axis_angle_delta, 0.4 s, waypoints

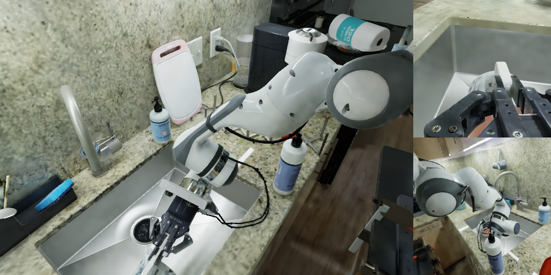R 627 206 135, 0 95 -30, 100 1 4, 16. Camera 369 401 795, 37 -66 -65, -87 -49 0

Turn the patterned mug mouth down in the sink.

position: -0.3 -0.5 -1.3; rotation: -0.71 0.66 -0.25 3.8; gripper: 0.0
